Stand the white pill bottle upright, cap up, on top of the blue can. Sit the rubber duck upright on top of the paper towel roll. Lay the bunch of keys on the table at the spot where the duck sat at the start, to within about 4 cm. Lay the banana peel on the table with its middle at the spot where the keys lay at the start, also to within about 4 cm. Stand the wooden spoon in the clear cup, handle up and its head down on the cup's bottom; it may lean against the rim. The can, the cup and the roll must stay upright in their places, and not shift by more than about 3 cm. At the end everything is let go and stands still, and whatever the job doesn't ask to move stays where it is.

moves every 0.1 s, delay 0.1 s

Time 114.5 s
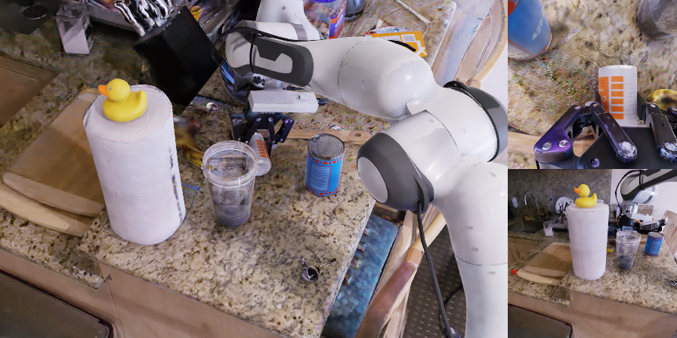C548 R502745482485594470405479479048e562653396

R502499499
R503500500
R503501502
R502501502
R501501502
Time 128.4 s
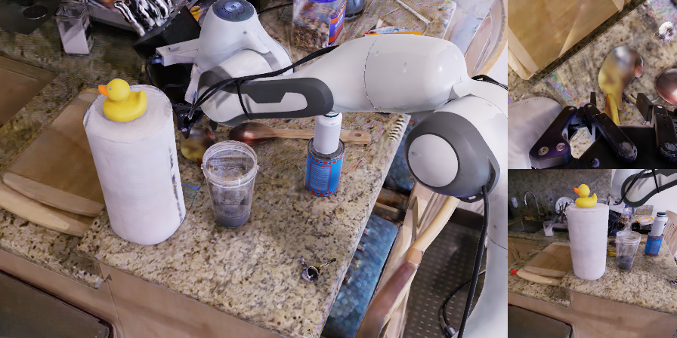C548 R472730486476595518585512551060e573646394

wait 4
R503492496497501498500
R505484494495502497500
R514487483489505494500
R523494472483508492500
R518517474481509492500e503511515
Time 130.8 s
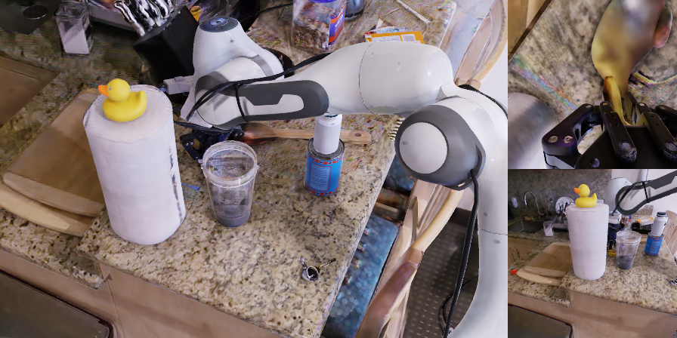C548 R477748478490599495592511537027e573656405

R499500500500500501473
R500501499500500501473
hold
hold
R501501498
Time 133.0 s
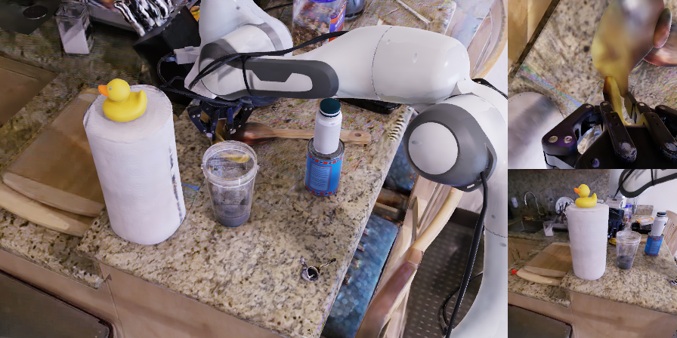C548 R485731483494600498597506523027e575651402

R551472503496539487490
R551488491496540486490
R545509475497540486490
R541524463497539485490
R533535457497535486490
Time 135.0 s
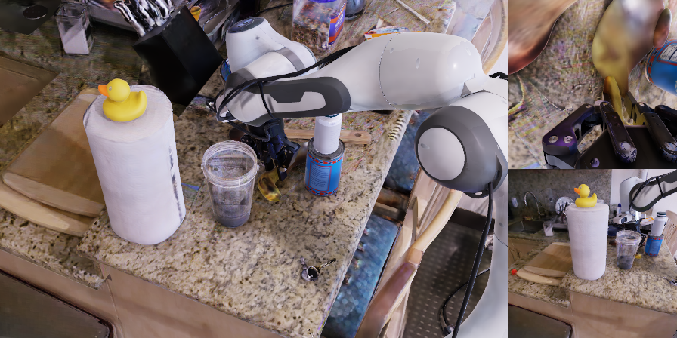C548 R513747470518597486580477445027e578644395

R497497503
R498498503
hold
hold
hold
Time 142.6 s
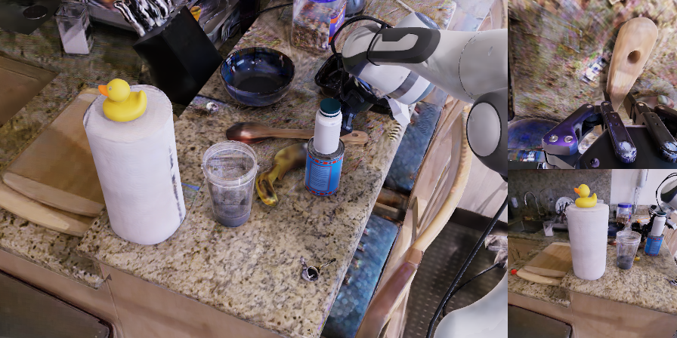C548 R539747502450586503494500400026e597641394

R501503499
R502503499
R502503499
R502503499
R502503499
R502503499
R502503499
R502503499
R502503499
R502503499
R502503499
R502493498
R502483498
R501463498501498497490
R501443498503496494490
R499418496506492489490
R497401492509488484490
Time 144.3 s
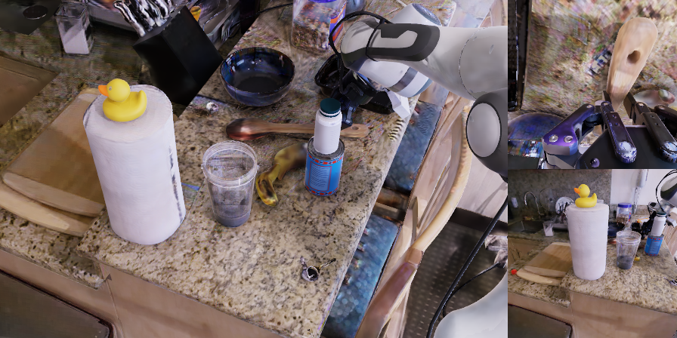C548 R539741504453588504496502400026e596640393

R495393487511486480490
R493392484513484478490
R491396479514483475490
R491399477515482474490
R488403473516482473490
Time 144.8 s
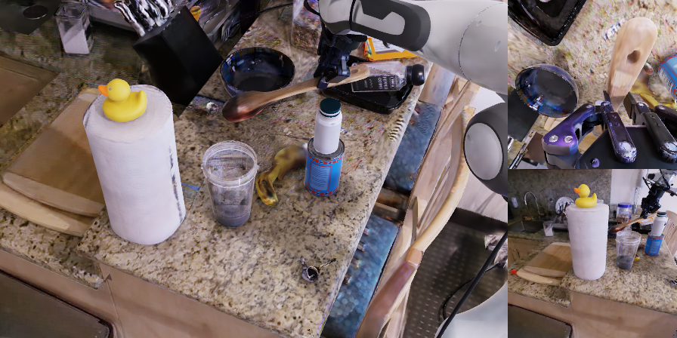C548 R535707503476596513519518403026e591634381

R486405470516481472490
R483409463516481472490
R480411459516481472490
R477417452516481472490
R475422446516481472490
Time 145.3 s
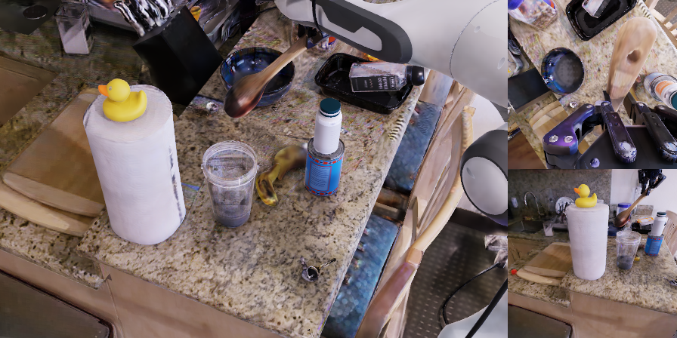C548 R525675493505594533550526418026e585630370

R472432439515481473490
R471440434514482473490
R472454431513484475490
R473464430512486477490
R479477436509489481490
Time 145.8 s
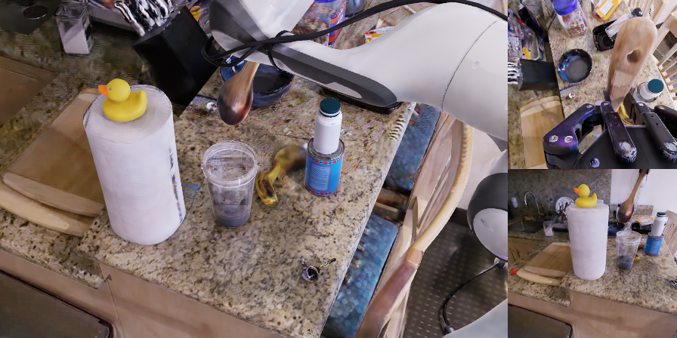C548 R508653472522580555576522438026e581628359

R486487442507492483490
R497498458505496488490
R506505472503498491490
R513505484502501494490
R515501491502502496490
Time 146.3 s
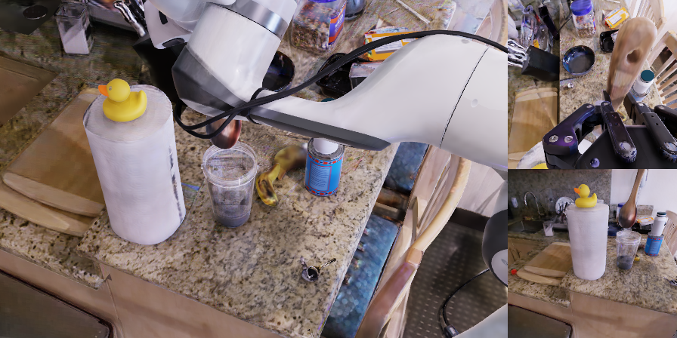C548 R498651456526573564585515449026e580628351

R514497493502502497490
R513494493502502498490
R512493493502502498490
R512493493502502498490
R512494493502502498490
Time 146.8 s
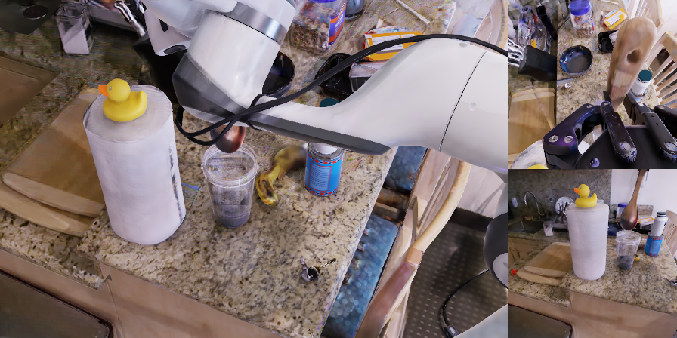C548 R499652456527572564585513449026e580628350

R511496495
R508498496
R505501498
R501502500
R499502500
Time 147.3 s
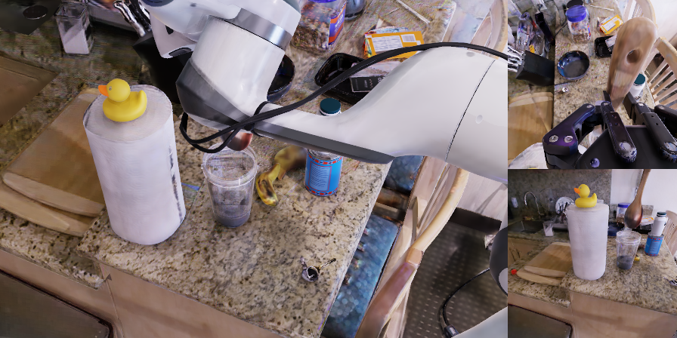C548 R502651454530570565584513448026e581628347

R498502501
R498501500
R497501500
R497501500
R497501500
R497501500
R497501500
R497500500
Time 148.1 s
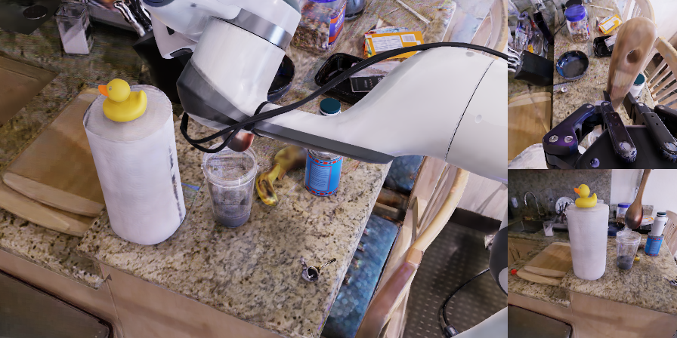C548 R503651454530570565584513447026e581628347

R498499500
R498498500
R498498500
hold
hold
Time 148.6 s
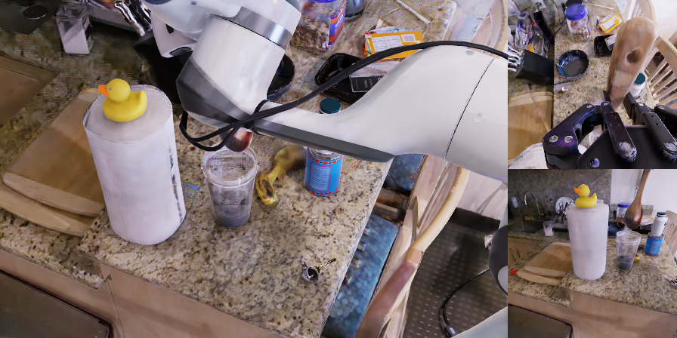C548 R502651454529571564584513448026e581628347

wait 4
R500511499500501501490
R499521499500502502490
R499539499501503502490
R498554499502503502490
R496565499503502502490
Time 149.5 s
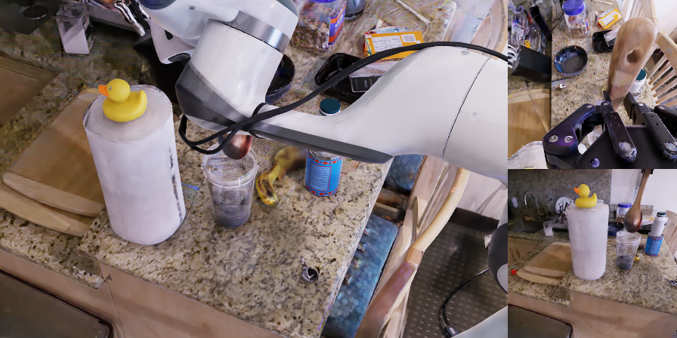C548 R502657454530572562584512447026e581628348

R497570498503502502490
R499569498503501502490
R500566498504501502490
R501556499504501502490
R502547500505501501490
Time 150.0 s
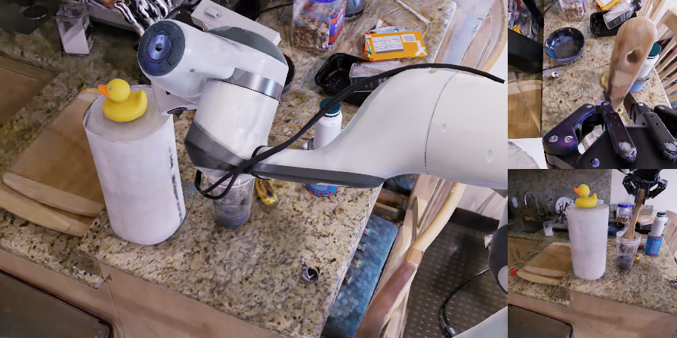C548 R499681452530574561583511446026e581628348

R502534501505501501490
R501526502505500501490
R501520503505500502490
R501517503505500502490
R501513504505500501490
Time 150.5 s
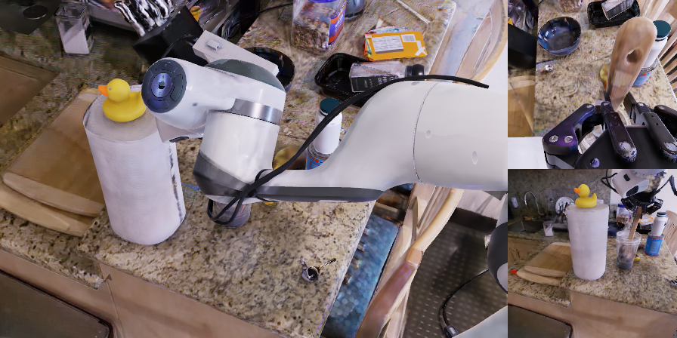C548 R499693452530573561583512445026e581628349

R501508504505500501490
R501506504504500501490
R501504504504500502490
R501503504504500502490
R501503504504500502490
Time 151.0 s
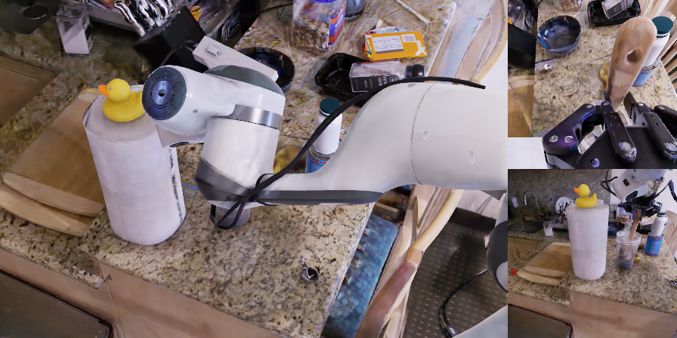C548 R499695452530573562583512445026e580628349

R503503503503500501490
R503501502
R504499501
R503497501
R503497500
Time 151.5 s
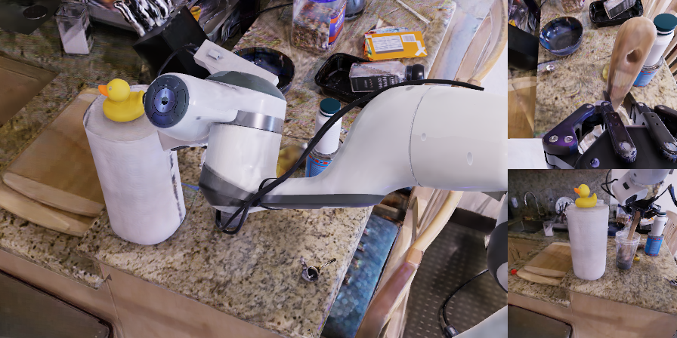C548 R499696452529572563583514446026e581628349

R502498500
hold
hold
hold
hold
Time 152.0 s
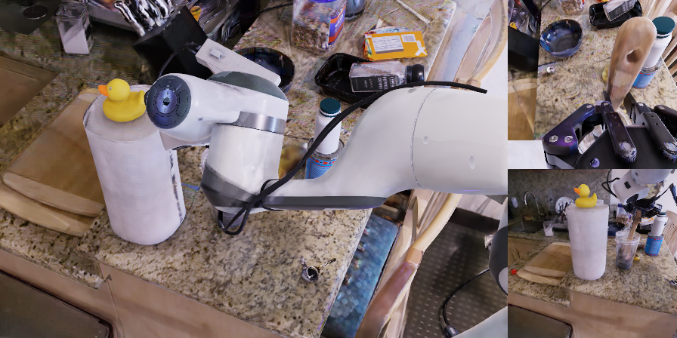C548 R499695452529571564583515446026e581628347

hold
R499501500500500500526
R499501500500500500526
R499501500500500500526
R499501500500500500518
R499501500500500500508
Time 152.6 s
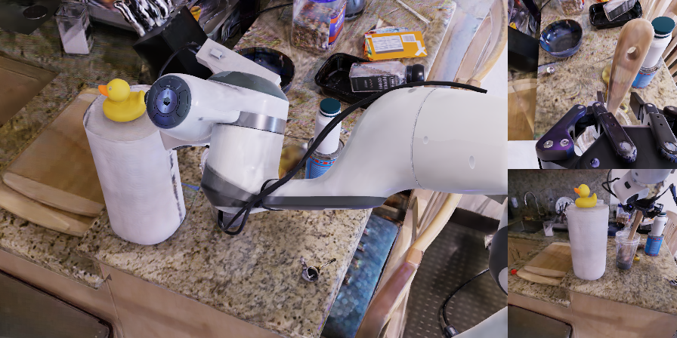C548 R499695452529571564583515446047e581628347

hold
hold
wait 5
R497494494
R495488489
R491473479500501500505
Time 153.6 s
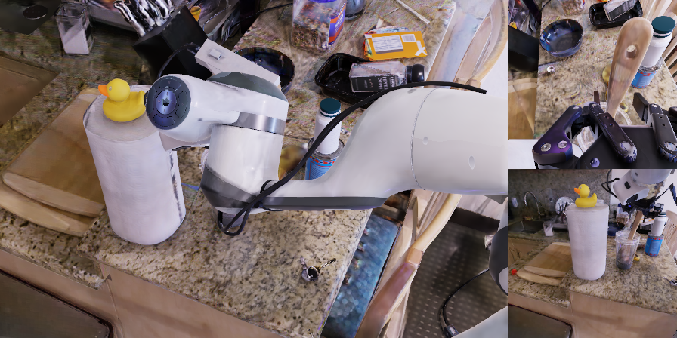C548 R499695452529571564583515446051e581628347

R488459470500501500505
R488445465499502500520
R489438463498501500516
R492442468497501499526
R495448474496500499516
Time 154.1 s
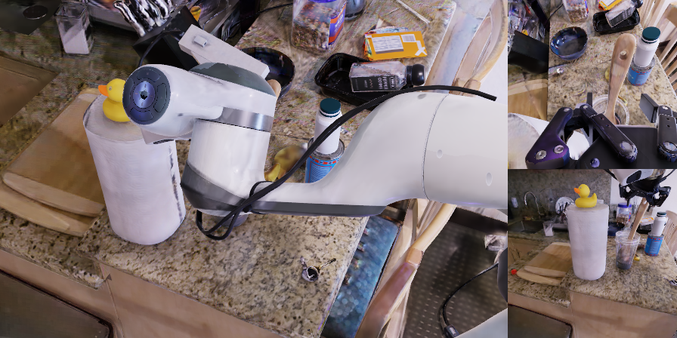C548 R494680444528569567582518446070e581628344

R497463480495500499516
R498474485494500498510
R500486488494500498500
R500493491494500498500
R500498492494500499500
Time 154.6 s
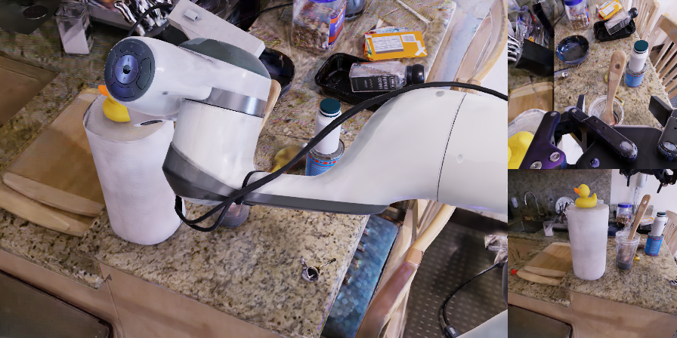C548 R492668439529568567582518446089e581628342

R500500493494499499500
R500500493495499499500
R500499493495499499500
R500499494496500499500
R500499496497500499500
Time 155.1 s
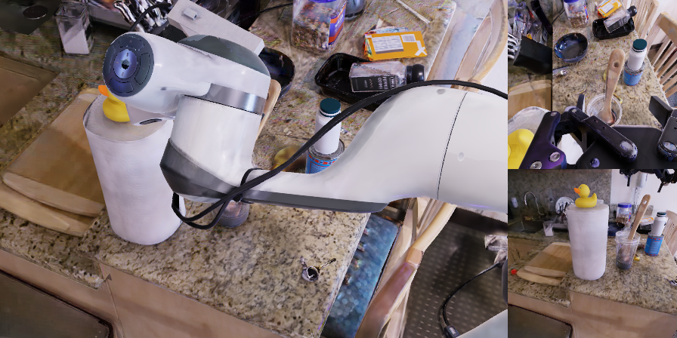C548 R492667438529570565582516446089e581628342

hold
hold
hold
hold
hold
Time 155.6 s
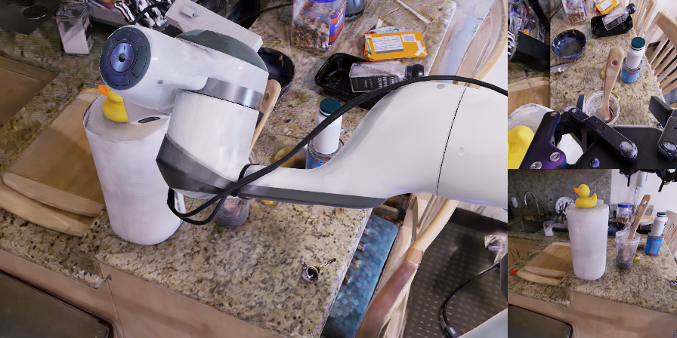C548 R492667437529571564583514446089e581628344

hold
hold
hold
hold
hold
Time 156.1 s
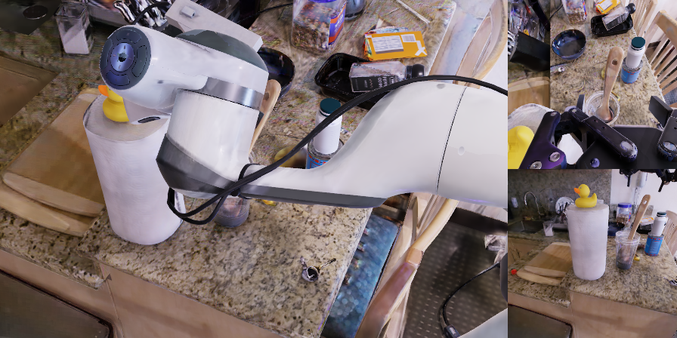C548 R492667437529571564583514446089e581628344

hold
hold
hold
hold
hold
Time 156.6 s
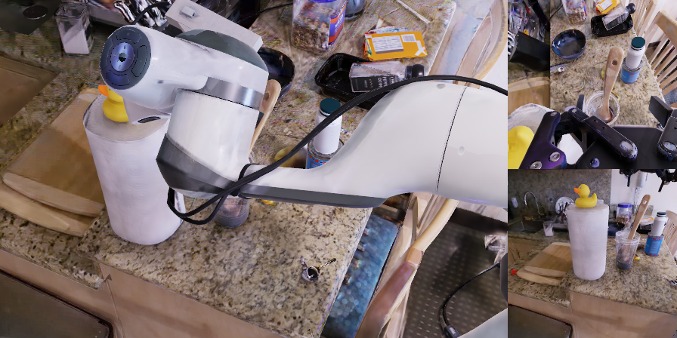C548 R492667437529571564583514446089e581628344

hold
hold
hold
hold
hold
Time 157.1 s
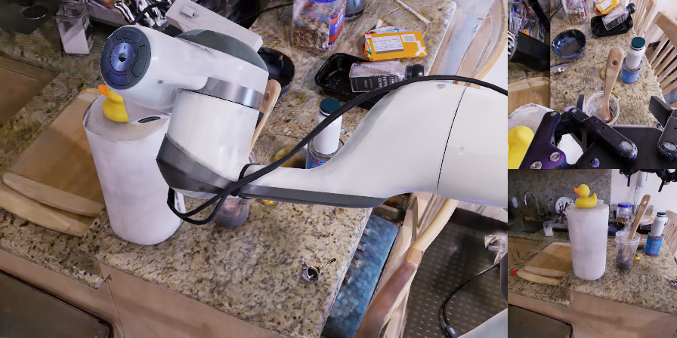C548 R492667437529571564583514446089e581628344

done
